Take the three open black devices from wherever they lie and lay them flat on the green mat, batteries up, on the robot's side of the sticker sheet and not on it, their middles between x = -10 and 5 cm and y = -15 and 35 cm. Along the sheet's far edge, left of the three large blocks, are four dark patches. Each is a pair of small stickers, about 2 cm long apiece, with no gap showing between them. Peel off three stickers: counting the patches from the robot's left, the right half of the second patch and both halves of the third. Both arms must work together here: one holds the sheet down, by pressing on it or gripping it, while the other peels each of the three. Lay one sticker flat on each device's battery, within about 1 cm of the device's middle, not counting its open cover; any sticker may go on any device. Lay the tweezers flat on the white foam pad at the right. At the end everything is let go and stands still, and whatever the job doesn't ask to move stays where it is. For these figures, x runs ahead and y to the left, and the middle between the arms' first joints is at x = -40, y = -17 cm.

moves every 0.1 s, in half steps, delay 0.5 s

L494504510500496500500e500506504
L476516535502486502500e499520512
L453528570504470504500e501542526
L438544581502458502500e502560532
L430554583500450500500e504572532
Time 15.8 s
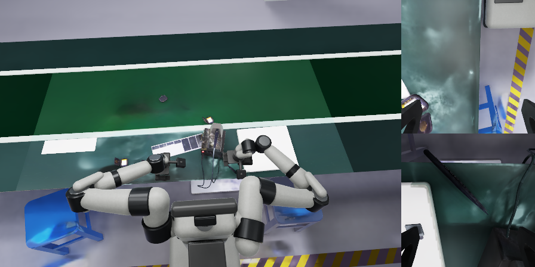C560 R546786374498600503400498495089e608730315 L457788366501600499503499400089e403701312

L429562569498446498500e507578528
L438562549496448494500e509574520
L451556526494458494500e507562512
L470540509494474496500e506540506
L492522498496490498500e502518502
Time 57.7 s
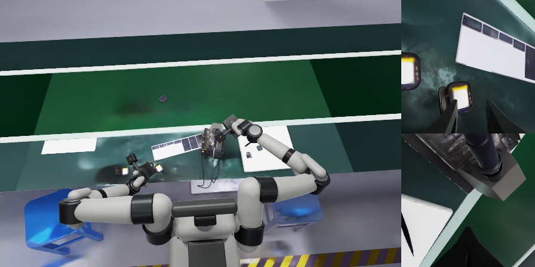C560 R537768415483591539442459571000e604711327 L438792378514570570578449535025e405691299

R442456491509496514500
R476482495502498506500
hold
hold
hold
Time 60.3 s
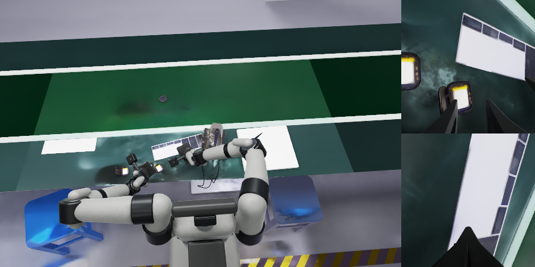C560 R474808404457577547457437565000e552712357 L438792378514570570578449535025e405691299

hold
hold
R500510500 L504506510498514508500
R500522500 L507510520495528514500
R498526496 L509510530495536518500
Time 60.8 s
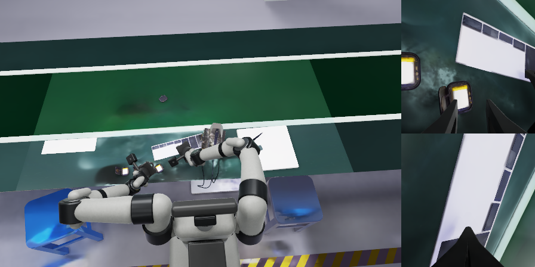C560 R474808407459575553454433559000e546710357 L438792378514570570578449535025e405691300

R496524490 L512502539497536518500
R496514494e512524501 L514502539495536518500
R498510496e516522499 L512504537495536516500
R504512494 L512504539497536516500
R508516494 L514504537497536516500
R504514494 L520504535495538516500
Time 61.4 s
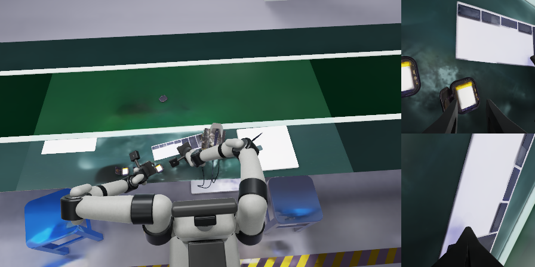C560 R475812407460575553455433559000e545713357 L439795379520575563587457523025e405691303

R504516492 L520502537495538514500e526494549
R504514492e514520499 L518502539495538514500e530492549
R504514492e516520499 L518504535495538516500
R508516490494502498500 L519508531495538516500
R506514492 L519508531493538514500
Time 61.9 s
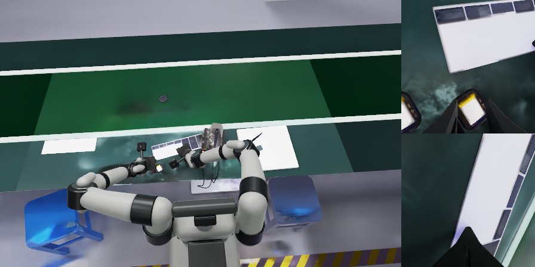C560 R474813407459574554454432558000e547716357 L441798386525582551596472498025e408692312

R508514492 L518506535493536514500
R506514490 L520502539495536514500
R506514490 L522504535495538516500
R506514490e516518497 L518506533495538516500
R506514490e518518497 L520504533495538514500
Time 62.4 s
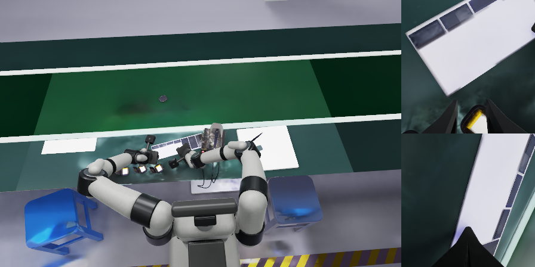C560 R473813407458573554455431557000e548718357 L443801393527589537594484469025e414691323

R510516490 L518506533493536514500
R508514492 L519506531493536516500
R508514490 L519508531493536516500
R506512490 L519508531493538516500
R506512492 L515510527491536516500
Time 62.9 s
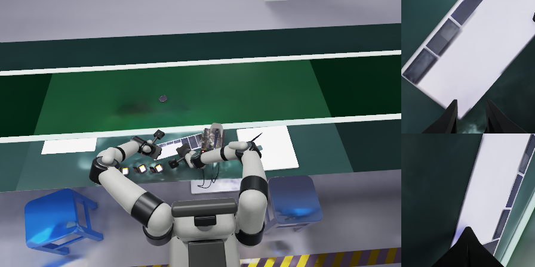C560 R473813407458573554455431557000e549719357 L445803400523594524581494442025e422693333

R506512492 L515510525491536516500
R506512492e514514497 L517510525491536516500
R506512492e514516497 L515512525491536516500
R508514492 L517512525493534514500
R506512492 L516512511494524510500
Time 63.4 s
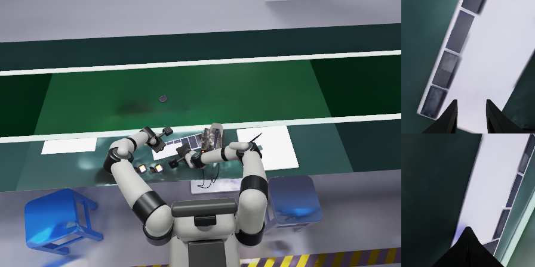C560 R473813407458573554455431557000e550720357 L448805408516598512561500420025e432695341

R506512492 L514516505494516506500
R506512492 L508516506496514506500
R506512492 L506516506496514506500
R506512492 L508516500496510502500
R506512492 L508514498
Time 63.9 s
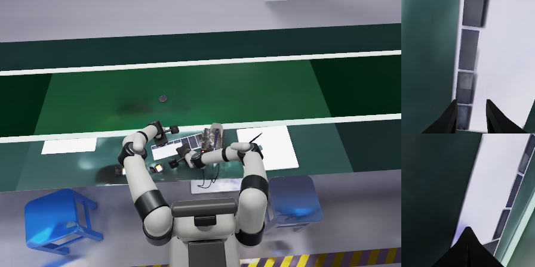C560 R473813407458573554455431557000e551721357 L449806415504600504536502407025e442698347

R506512492 L504514496
R506512492 L504514496
R508512492e512514497 L504512498
R506512492e512516497 L504508500
R508514492 L504506500
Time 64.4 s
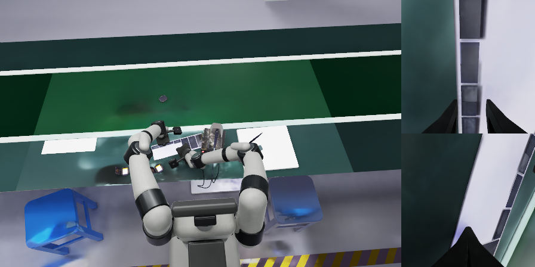C560 R473813407458573554455431557000e551721357 L450809417500600502528502404025e446701349

R506512492 L506502500
R506512492 L506502500
R506512492 L506502500
R508512492 L506502500
R506512492
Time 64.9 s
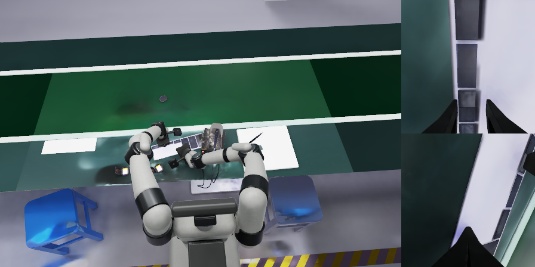C560 R473813407458573554455431557000e552722357 L450811416500600501528501404025e446702350

R506512492
R508512492
R508512492
R506512492 L498504504
R506512492 L494506506
R508512492 L496510502
R508512492 L500510500
R508512492 L504510498
R506512492 L504510498
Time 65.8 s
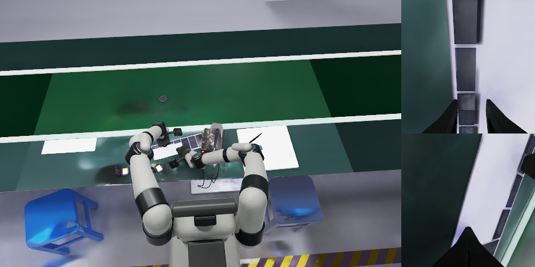C560 R473813407458573554455431557000e553722357 L451812417500600501527501404025e447703350

R506512492 L504510498500502500495
R508512492 L504508498500502500495
R506512492 L504510498500502500492
R506512492 L504510496500500498493
R508512492 L504512494500500498493
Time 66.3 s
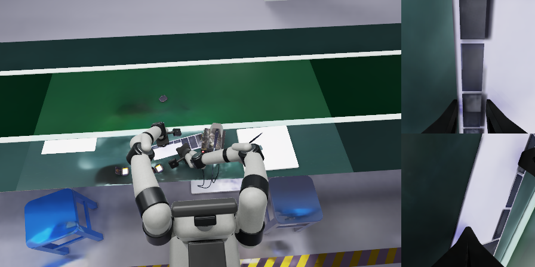C560 R473813407458573554455431557000e553722357 L449813417499600501527501404025e447704350

R508512492 L504512494
R506512492 L502510496500500500494
R506512492 L502510496500500500495
R508512492 L502512494498500500495
R506512492 L504512494498500500506
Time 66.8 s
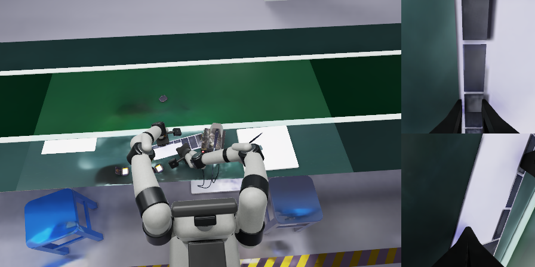C560 R473813407458573554455431557000e553722357 L449813418499600501526501403017e447705351

R506512492 L504512494
R506512492 L504496492
R506512492 L504480490
R508512492 L504458494
R506512492 L506444498
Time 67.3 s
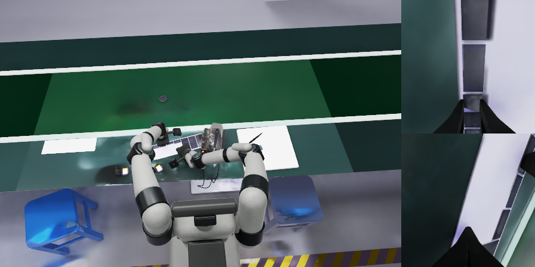C560 R473813407458573554455431557000e553722357 L449813418499600501526501403013e447705350

R506512492 L504436498
R506512492 L500436498
R506512492 L492460500
R506512492 L486482499
R506512492 L494498494
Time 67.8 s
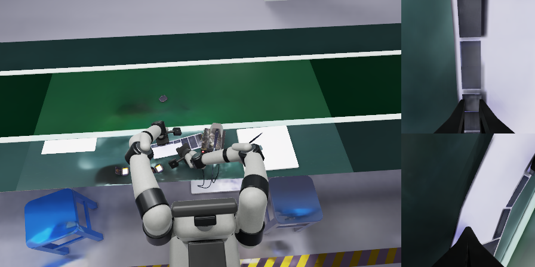C560 R473813407458573554455431557000e553722357 L450809417499600501525501403013e446701350

R506512492 L496502492
R506512492 L494500494
R506512492 L494500494
R506512492 L496500496
R506512492
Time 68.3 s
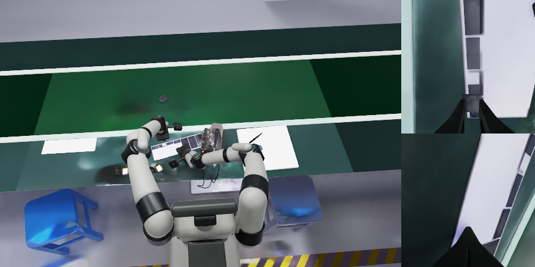C560 R473813407458573554455431557000e553722357 L451799418499600502524502403013e446694348

R506512492
R506512492
R506512492 L475502483
R506512492 L452506466
R506512492 L430506461
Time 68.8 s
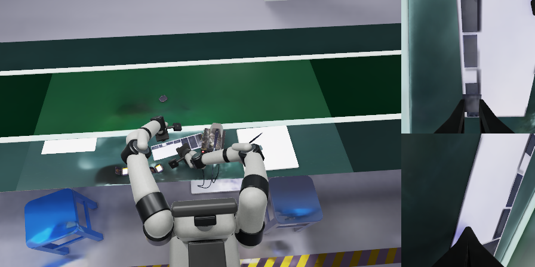C560 R473813407458573554455431557000e553722357 L451799417500600501525501403013e445694347

R506512492 L455496486506498500500
R506512492 L463496486
R506512492 L457498478
R506512492 L442504465
R506512492 L453500482e463498478
R506512492 L457498484e463498476
R506512492 L453500478
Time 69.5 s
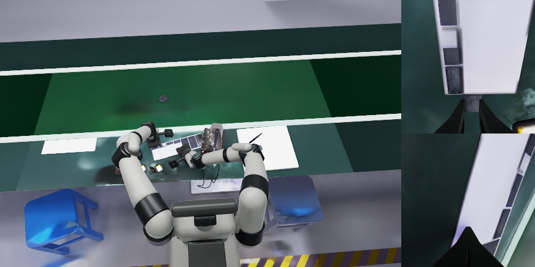C560 R473813407458573554455431557000e553722357 L440801409499600499527499404013e438691343

R506512492 L440506463
R506512492 L451502480
R506512492 L459502482
R506512492 L455504478e467502472
R506512492 L440506465e460502464
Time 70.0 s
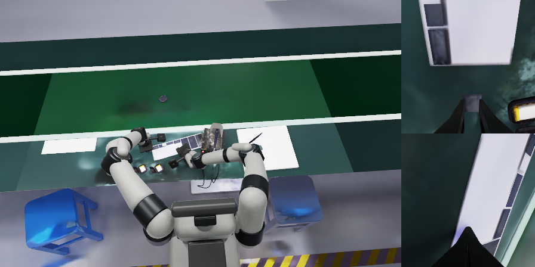C560 R473813407458573554455431557000e553722357 L430802401500600500526500404013e431690338

R506512492 L451504478
R506512492 L459506478
R506512492 L459506476
R506512492 L449506470
R506512492 L455508474
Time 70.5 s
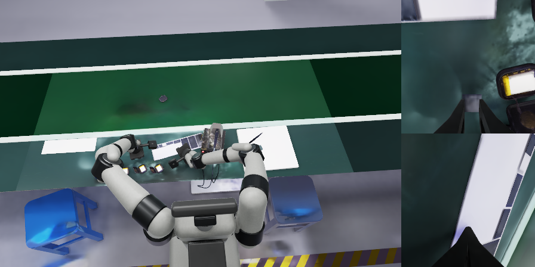C560 R473813407458573554455431557000e553722357 L417803393500600500525500403013e424689332

R506512492 L471508485e477510479
R506512492 L475510489e479512481
R506512492 L477512485
R506512492 L479510487
R506512492 L486506493
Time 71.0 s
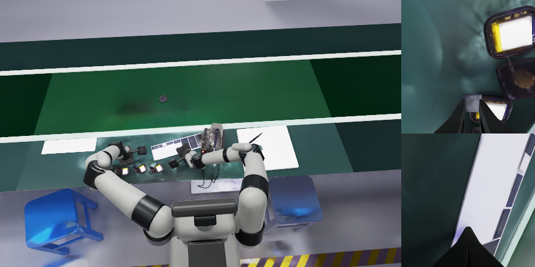C560 R473813407458573554455431557000e553722357 L406805385500600499527499404013e419689327

R506512492 L488508497
R506512492 L490510500
R506512492 L494512500
R506512492 L494510500
R506512492 L494510502e490510496
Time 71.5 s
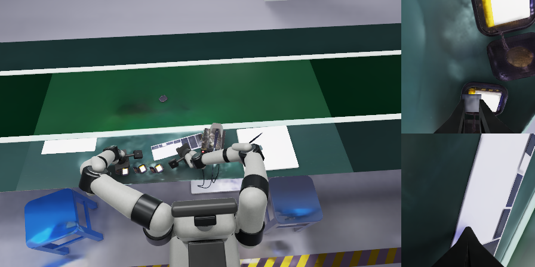C560 R473813407458573554455431557000e553722357 L402807381500600500527500404013e416691324

R506512492 L494510502e490512496
R506512492 L498506502
R506512492 L500504502
R506512492 L500500508
R506512492 L500498508
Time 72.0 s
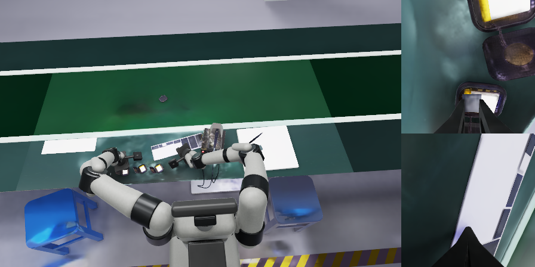C560 R473813407458573554455431557000e553722357 L400809380500600500526500404013e415692323

R506512492 L500498508
R506512492 L498498508
R506512492 L498498508
R506512492 L500500506
R506512492
R506512492
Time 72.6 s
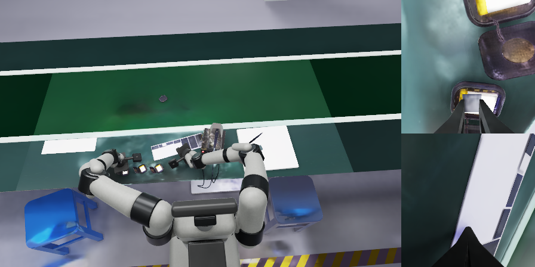C560 R473813407458573554455431557000e553722357 L400810379500600500526500404013e414693323

R506512492 L496502498
R506512492 L494506494
R506512492 L490508490
R506512492 L489508487
R506512492 L490508490
R506512492 L490508492
R506512492 L490510492
